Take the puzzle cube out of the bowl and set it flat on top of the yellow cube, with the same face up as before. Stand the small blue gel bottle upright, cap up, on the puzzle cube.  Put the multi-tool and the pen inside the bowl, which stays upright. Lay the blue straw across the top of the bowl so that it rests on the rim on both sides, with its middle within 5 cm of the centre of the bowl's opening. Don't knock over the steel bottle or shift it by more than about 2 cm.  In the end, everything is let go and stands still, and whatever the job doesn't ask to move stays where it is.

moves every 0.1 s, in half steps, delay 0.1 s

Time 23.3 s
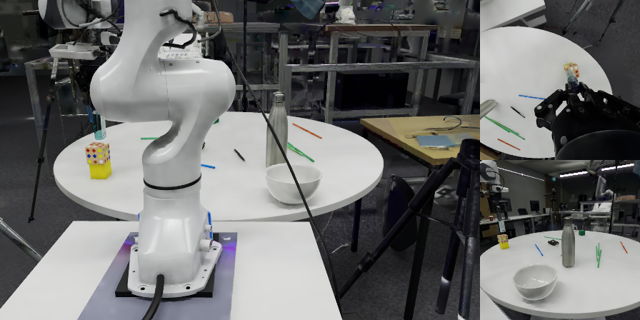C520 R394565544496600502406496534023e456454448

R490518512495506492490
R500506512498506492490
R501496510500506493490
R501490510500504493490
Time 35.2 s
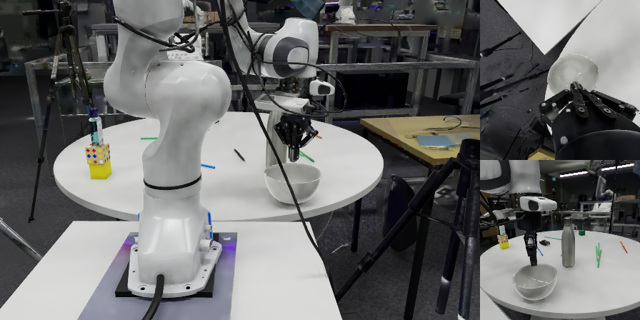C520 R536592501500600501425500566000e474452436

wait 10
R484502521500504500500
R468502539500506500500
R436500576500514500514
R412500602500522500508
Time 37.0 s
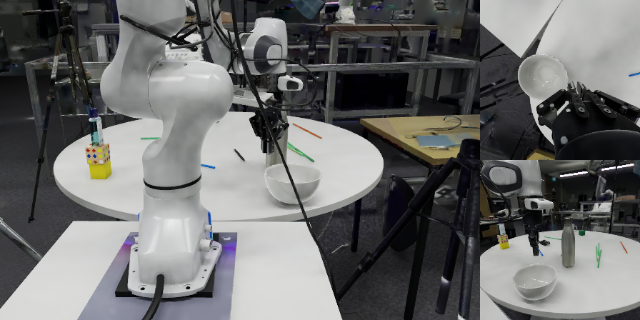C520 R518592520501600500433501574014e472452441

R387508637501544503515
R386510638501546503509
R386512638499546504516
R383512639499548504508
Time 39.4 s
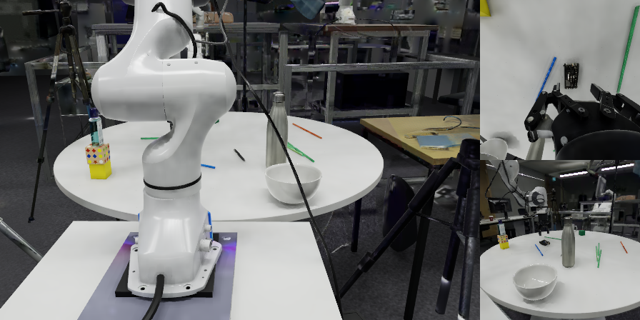C520 R444601605501600501508499600075e459483498

R494504498
R496504499
R496502499
R496500499
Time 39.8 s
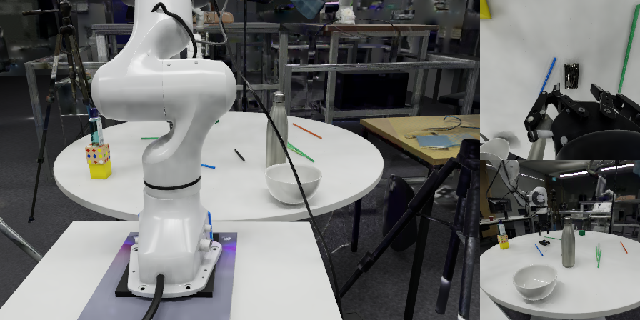C520 R443602605501600500509500600075e459484498

R496498499
hold
hold
hold
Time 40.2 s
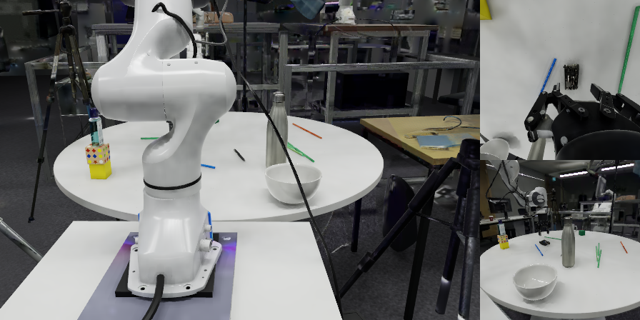C520 R443602605500600500509500600075e459484498

hold
R498520499500496500500
R496542499500490500500
R496566499500490500500
R498584503502490501500
R501578510504490501500
R502566516507492500500
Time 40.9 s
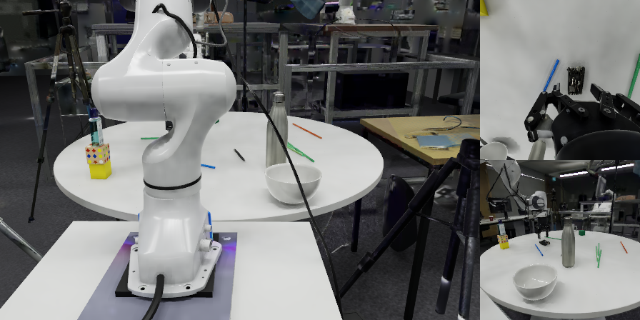C520 R442610603500600497508503600075e459487500

R502540518507492500500
R502518518507492500500
R503504517507492500500
R503500517507494500500
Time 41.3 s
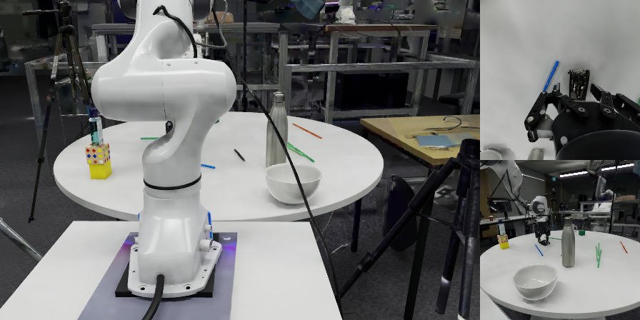C520 R442616603500600497507503600075e458491503

R503500514507494500500
R504502512506494499500
R503504509506494499460
R504506505503496499460
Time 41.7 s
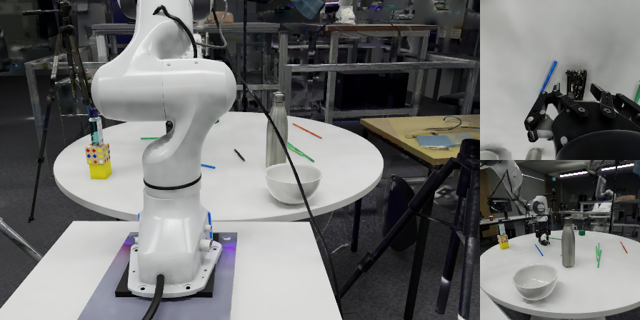C520 R441616604500600499506501600074e458491503

R506506502501498498460
R506504499501498498460
R504500501501500498460
R503498499501500498460
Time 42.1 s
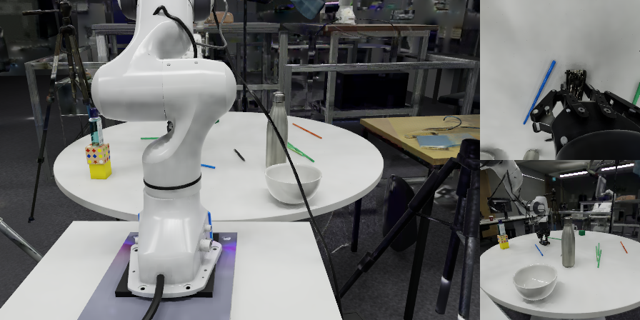C520 R442617605499600500505500600044e458491503

R507476493501500498460
R513454487501500498460
R546438449500494500460
R578424410500486500490
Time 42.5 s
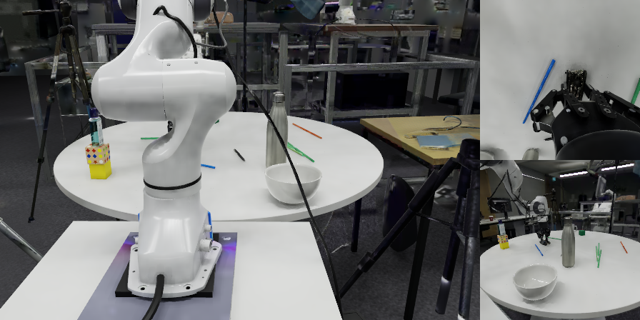C520 R443616605500600500504500600044e459490502

R606422374498478499490
R621424347498474499490
R621430333499470502490
R617436328499466502490
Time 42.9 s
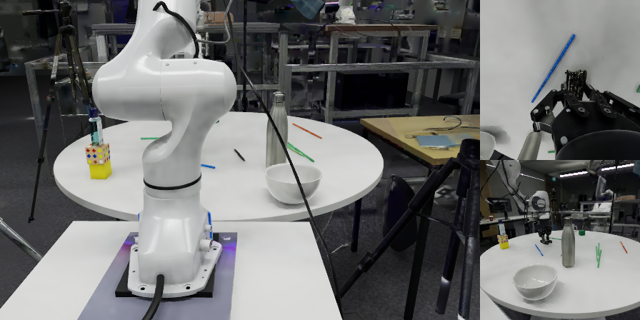C520 R459609593501600500493500600044e465478494

R611438326501464503490
R606440330501462503490
R602440333502462504490
R602440337502462504490
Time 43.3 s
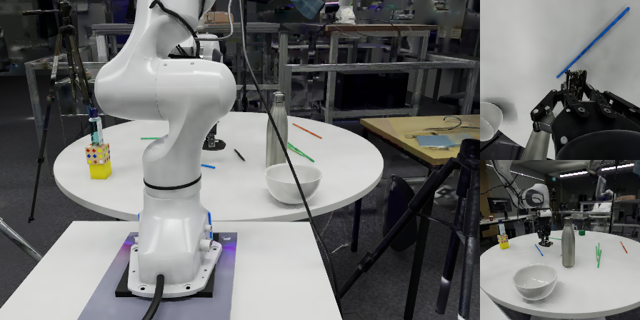C520 R479603571502600499474502596044e471466479

R602442340502460504490
R603444343503460502490
R605446346505462503490
R604448348505462503490
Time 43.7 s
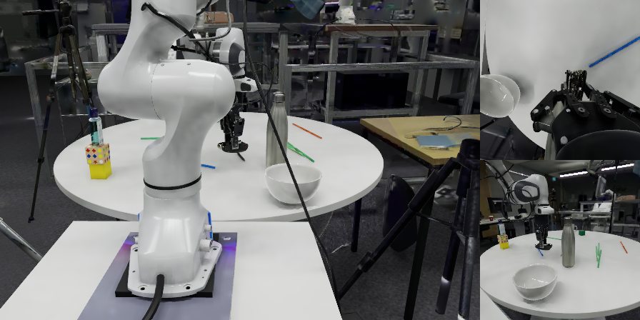C520 R497598549501600498454503589044e474458463

R604450351505464503490
R605452354505464503490
R604458355505466503490
R603462357505468503490
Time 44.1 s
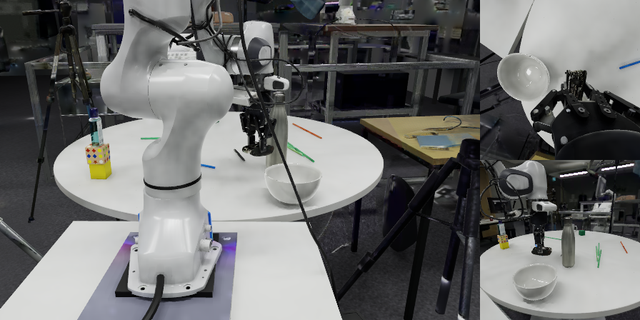C520 R516594528501600498437502578044e474454449

R595472366503472502490
R589478374502476501490
R562492405502484501490
R543504430502490501490
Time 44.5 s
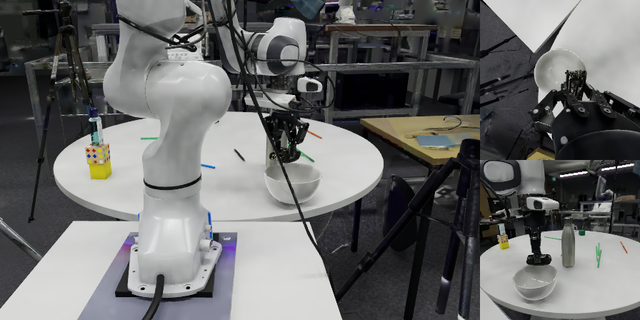C520 R533592508501600499427501568044e474452440

R520502463502494501490
R507498486
R502494497
R502492501
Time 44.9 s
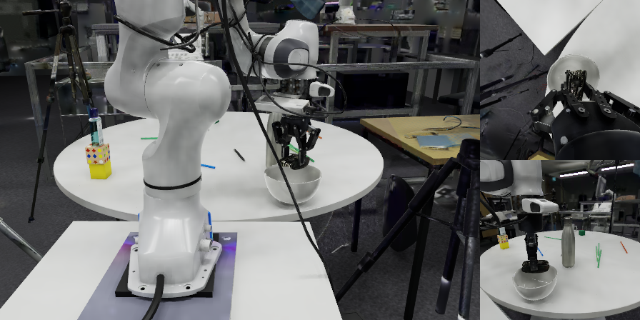C520 R536593502499600499425500566044e475452438

R502492501
R502492501
R500492500
R501492498
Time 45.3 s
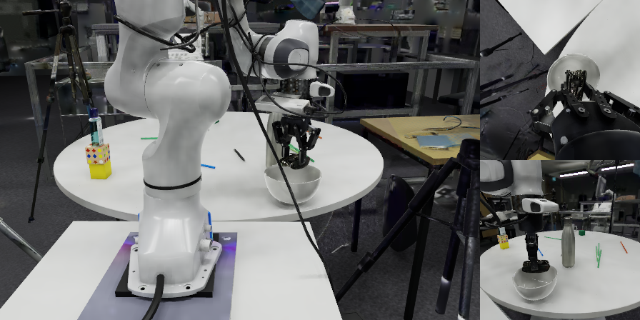C520 R537593502500600499425500566044e475452438

R499494497
R498496499
R497498498
hold
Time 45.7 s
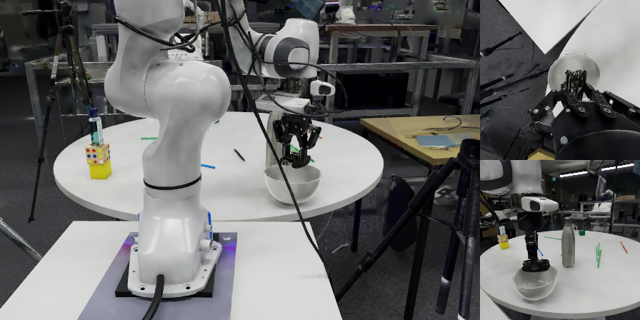C520 R537592502500600500425500566044e474452437

hold
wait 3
R499530504
R498558506
R499594509
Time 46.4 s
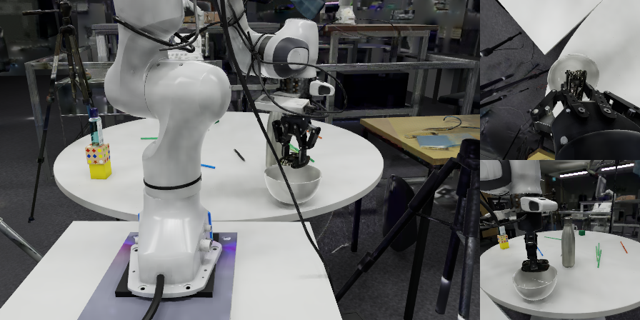C520 R537593501500600500424500566044e475452438

R501622510
R503618509
R507606507
R509572508
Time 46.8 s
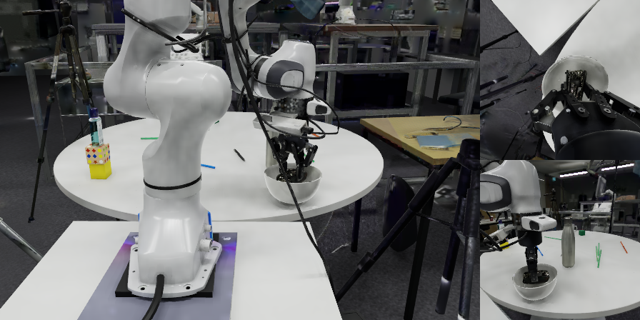C520 R535606501500600501424500565044e480454448

R510542514
R510520518500502500514
R507510519502502501514
R505506515502502501514
